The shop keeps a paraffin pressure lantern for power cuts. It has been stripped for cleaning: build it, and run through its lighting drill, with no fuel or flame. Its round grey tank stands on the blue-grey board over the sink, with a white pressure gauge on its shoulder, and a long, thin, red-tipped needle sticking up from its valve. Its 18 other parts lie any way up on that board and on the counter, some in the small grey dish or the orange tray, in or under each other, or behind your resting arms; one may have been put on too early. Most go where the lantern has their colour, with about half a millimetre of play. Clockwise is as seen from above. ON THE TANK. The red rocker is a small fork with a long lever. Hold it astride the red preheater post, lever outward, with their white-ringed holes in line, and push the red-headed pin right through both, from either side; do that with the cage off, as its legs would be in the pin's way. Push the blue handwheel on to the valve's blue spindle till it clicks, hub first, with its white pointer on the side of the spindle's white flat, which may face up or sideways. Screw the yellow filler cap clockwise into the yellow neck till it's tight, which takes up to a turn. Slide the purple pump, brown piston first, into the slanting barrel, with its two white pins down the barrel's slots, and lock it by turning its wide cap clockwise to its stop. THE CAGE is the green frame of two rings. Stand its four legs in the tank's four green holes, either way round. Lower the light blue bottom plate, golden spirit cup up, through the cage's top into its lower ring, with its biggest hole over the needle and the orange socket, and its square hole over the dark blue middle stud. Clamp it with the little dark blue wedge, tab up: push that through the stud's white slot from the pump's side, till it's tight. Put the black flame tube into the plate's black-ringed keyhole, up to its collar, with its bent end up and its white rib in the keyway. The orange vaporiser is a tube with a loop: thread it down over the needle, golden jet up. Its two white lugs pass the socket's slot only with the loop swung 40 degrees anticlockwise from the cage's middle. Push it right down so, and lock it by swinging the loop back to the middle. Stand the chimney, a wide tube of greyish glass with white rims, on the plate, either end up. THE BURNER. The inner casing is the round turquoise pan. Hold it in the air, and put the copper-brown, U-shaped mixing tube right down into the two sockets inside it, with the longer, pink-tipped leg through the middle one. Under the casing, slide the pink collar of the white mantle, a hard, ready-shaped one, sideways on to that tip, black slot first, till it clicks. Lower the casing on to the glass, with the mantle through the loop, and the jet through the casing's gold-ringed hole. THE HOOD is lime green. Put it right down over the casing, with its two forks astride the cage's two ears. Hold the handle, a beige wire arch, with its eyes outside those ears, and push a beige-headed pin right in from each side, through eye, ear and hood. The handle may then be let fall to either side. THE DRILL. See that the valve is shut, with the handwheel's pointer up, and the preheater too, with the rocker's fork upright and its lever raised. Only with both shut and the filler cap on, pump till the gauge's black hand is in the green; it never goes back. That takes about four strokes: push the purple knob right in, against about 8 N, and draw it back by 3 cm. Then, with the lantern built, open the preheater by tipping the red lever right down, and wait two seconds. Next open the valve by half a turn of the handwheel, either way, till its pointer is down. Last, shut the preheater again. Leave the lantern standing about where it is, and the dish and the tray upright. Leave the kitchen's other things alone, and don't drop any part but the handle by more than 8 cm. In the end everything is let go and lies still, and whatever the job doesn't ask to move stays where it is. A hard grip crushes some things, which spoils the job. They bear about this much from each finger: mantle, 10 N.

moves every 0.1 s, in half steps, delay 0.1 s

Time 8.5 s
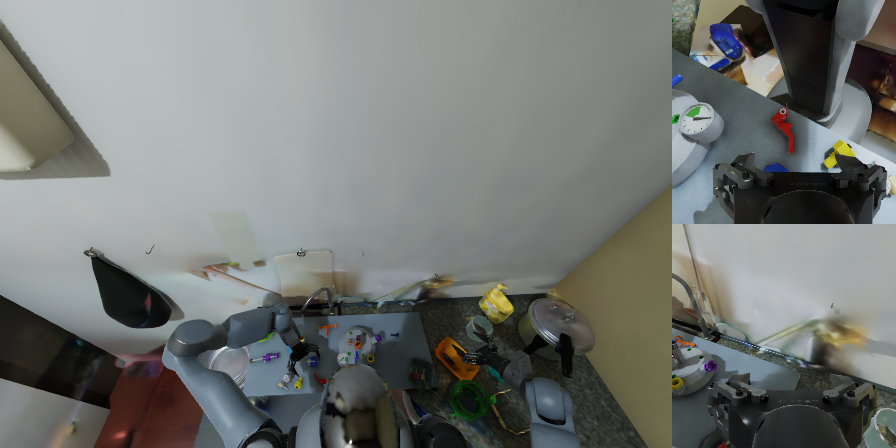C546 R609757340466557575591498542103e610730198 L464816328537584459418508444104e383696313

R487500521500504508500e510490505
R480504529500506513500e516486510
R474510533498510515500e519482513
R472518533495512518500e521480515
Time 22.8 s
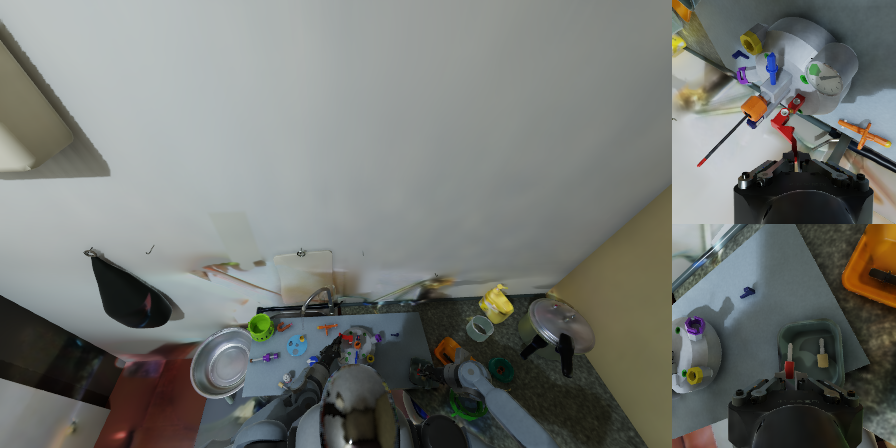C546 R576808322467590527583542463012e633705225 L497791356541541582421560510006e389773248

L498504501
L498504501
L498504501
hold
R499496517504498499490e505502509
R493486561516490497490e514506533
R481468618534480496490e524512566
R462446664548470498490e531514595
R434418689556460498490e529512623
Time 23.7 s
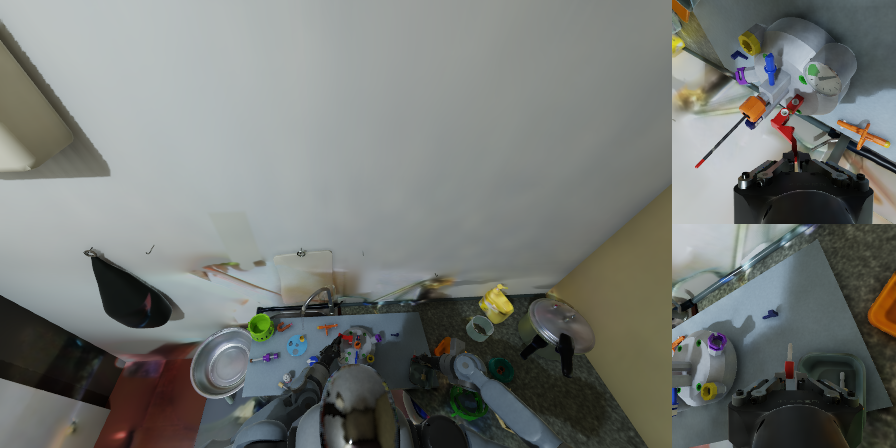C546 R572803339464585538587546480012e636706235 L497791357541541582421560510006e389773248

R406392695564450497490e522504642
R373370680568440496490e510494652
R351364645565434495490e497484651
R338368599559430495490e484476643
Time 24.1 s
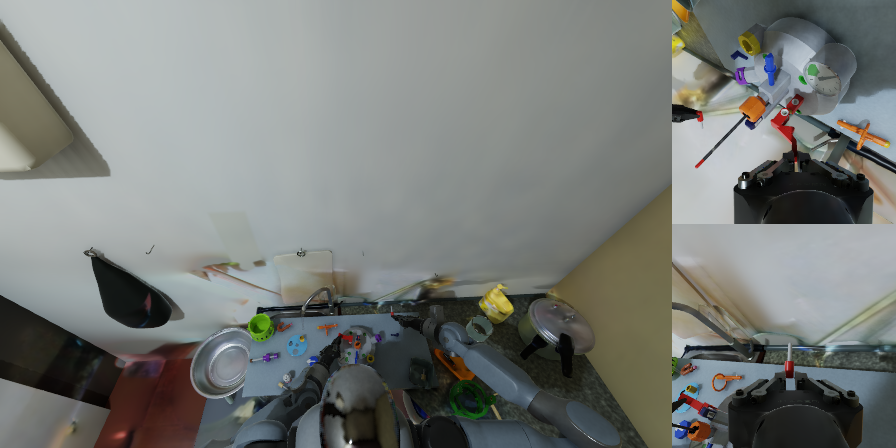C546 R548780376445563555584540537012e639706263 L497791356541541582421560510006e389773248

R349382562552434493490e473466627
R372406532543442491490e471466605
R405438510533456490490e473472577
R445464506519474494490e482480545
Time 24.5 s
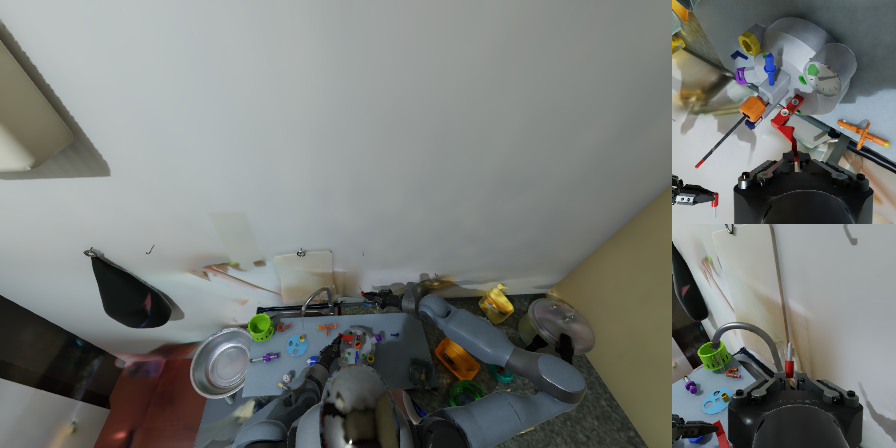C546 R517758386424548544557515581012e635701287 L497791357541541582421560510006e389773248

R482486503506490498490e493492517
R502500506
R506502505
R503502503
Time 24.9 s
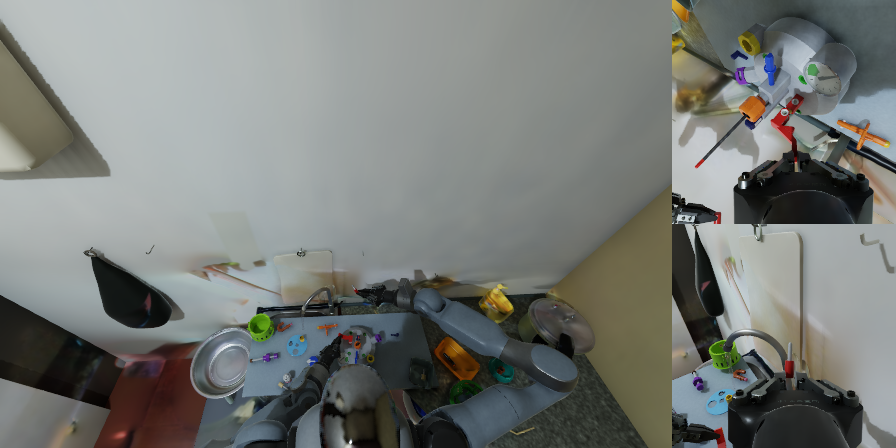C546 R513754387421547540550510586012e633699293 L497791357541541582421560510006e389773248

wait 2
R497502503503498497490e499498504
R482506503507492496490e491494519
R463510501515480493490e480488539
R444522496520468490490e468484560
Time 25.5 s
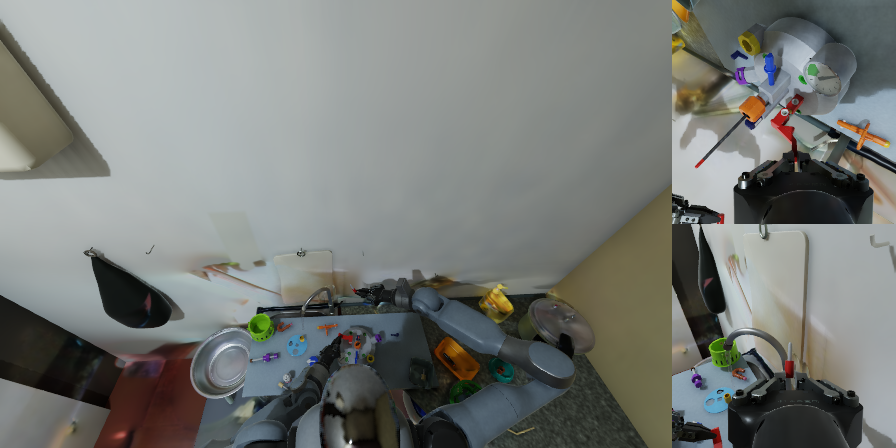C546 R509756387420547537543503590012e630697298 L497791357541541582421560510006e389773248

R433532491525458484490e456478576
R425548479527448479490e442476586
R426566464530438474490e429474590
R437582450531430470490e417472592
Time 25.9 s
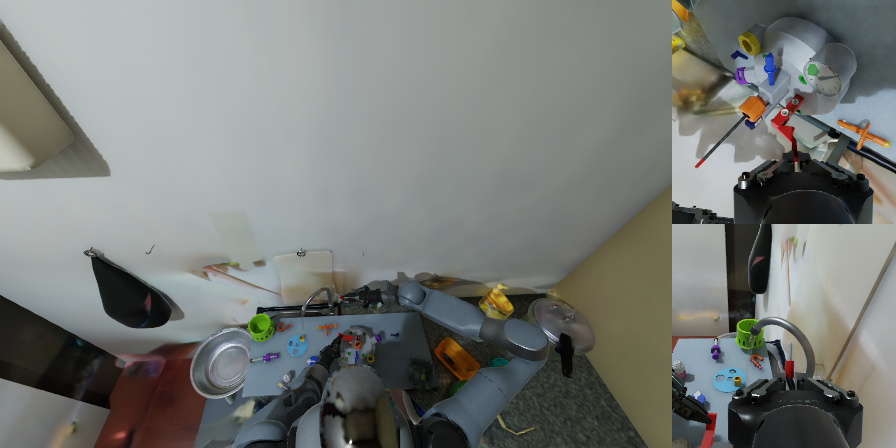C546 R495763382416552519511483598012e621694311 L497791357541541582421560510006e389773248

R456600442529424466490e406472589
R480610439528420460490e396474584
R510614445524418455490e391476575
R536608460524418453490e387478563
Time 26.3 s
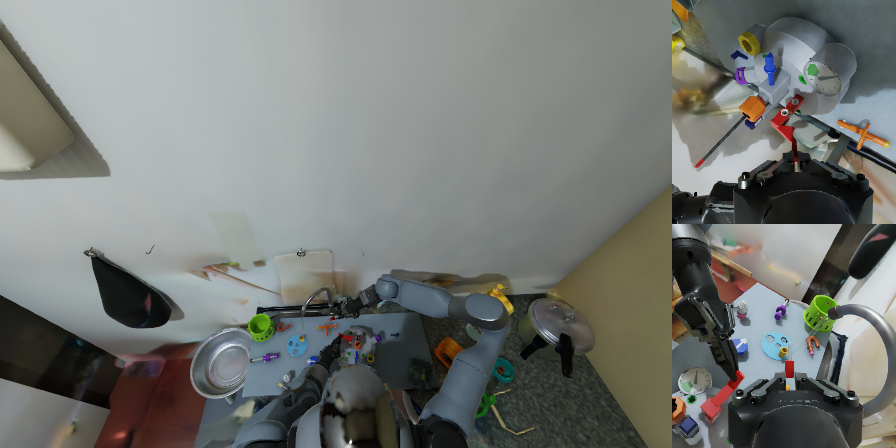C546 R488785368432572485450469581012e602688329 L497791357541541582421560510006e389773248

R557600483524424453490e388480552
R569582500520432454490e397484539
R574560515518440455490e409488530
R564538527516450462490e423492521
